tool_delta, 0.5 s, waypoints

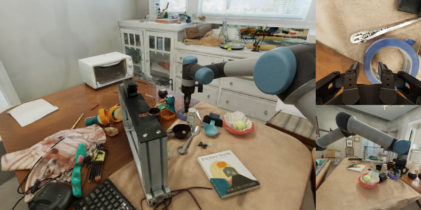R 158 561 893, 0 100 0, -21 0 -98, 36. Camera 594, -1 52 86, 100 3 0

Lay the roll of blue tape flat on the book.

R502499506500500500464
